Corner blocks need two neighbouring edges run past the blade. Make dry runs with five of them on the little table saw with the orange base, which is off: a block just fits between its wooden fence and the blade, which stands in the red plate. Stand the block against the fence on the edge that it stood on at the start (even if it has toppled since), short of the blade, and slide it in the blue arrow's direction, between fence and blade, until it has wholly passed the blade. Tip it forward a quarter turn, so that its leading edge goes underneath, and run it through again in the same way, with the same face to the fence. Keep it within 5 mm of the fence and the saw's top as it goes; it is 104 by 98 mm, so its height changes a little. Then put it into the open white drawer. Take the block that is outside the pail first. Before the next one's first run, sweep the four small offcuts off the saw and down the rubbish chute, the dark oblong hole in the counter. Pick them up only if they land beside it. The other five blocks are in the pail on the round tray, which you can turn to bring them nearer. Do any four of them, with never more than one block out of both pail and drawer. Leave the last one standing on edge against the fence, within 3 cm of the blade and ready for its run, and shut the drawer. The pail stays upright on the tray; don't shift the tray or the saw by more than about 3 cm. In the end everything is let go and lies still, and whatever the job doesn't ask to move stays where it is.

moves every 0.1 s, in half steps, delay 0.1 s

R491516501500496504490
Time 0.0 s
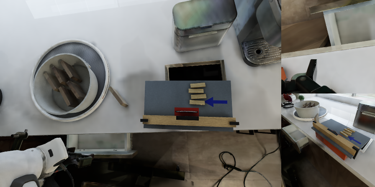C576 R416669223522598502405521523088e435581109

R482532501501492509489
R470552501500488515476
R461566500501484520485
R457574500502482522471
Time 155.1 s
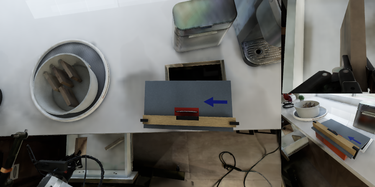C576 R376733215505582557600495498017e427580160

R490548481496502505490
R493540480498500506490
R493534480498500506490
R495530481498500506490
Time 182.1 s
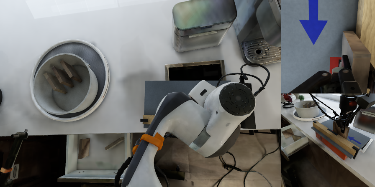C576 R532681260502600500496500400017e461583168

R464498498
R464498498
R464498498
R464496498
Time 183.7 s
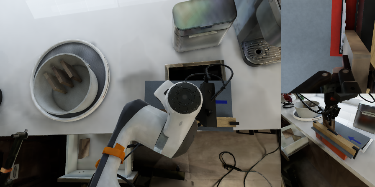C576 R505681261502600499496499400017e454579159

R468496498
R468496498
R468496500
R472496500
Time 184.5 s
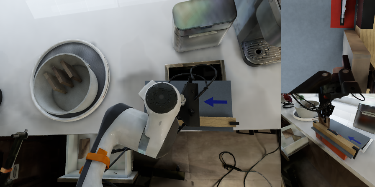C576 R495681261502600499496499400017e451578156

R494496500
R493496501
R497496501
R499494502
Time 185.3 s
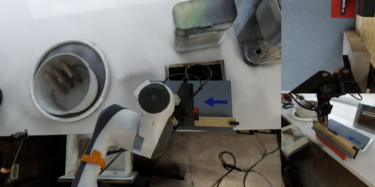C576 R491681262502600499496499400017e451577155

R508496501498502495490
R508496501
R508496501
R506496500
R506496502
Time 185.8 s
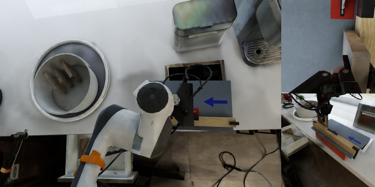C576 R492681261503600499496499400017e451577155

R504496501
R503496503
R501496503
hold
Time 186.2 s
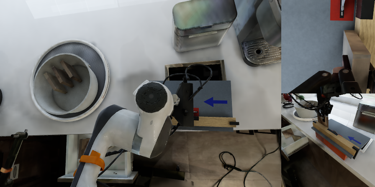C576 R492680262504600499495499400017e451577155

hold
hold
hold
hold
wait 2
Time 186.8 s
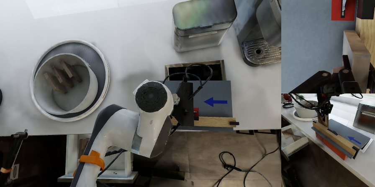C576 R492680262504600499495499400017e451577155

hold
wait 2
R502508501504500506490
R503514499507500509490
R503514499507500509490
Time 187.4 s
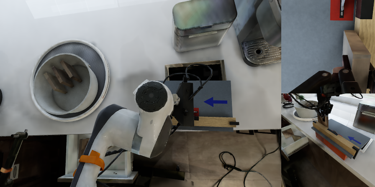C576 R492680261504600499495499400017e451577155

R500512500508498507490
R499512502506496507523
R497510503507496505523
R497510503507496505523
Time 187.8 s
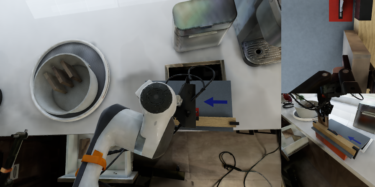C576 R492680261502600499493499400021e451577155

R497510501507496505515
R500510500505496504506
R501508498
R501504498
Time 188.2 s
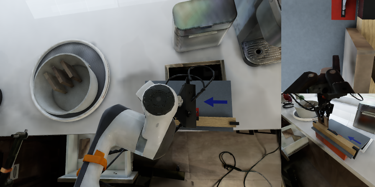C576 R492681262500600501495501400040e451577155

hold
hold
hold
hold
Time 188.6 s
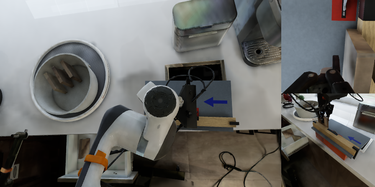C576 R492682262499600502495502400040e451577155

hold
R498498499501500513500
R498498499501500529500
R501498496501500541500
R508496497498498547500
R509496504497498551500
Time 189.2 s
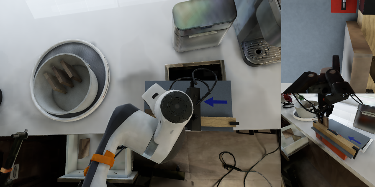C576 R491682261485599505494504400040e452578155

R509500510497496551500
R506502513494496552500
R505504515494494552500
R507504516494494552500
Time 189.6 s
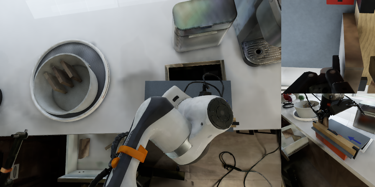C576 R491681259457590506493504400040e457580162

R509504515496494552500
R509502515495494554500
R510502513495494554500
R510502513495494554500
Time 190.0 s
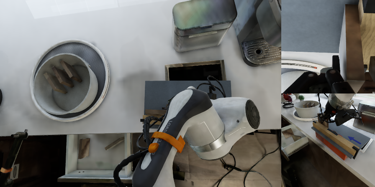C576 R491680260436577507493503400040e463584169

R511504511495494554500
R509504510496492537500
R509506510495492522500
R503502510496492511500
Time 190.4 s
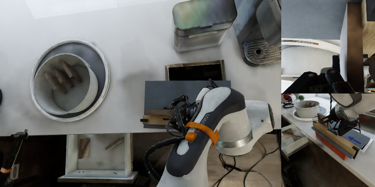C576 R493681260420559508492502400040e471591177

R497496507495492507500
R496494505494494504460
R497496501494494504460
R500500500495496502463
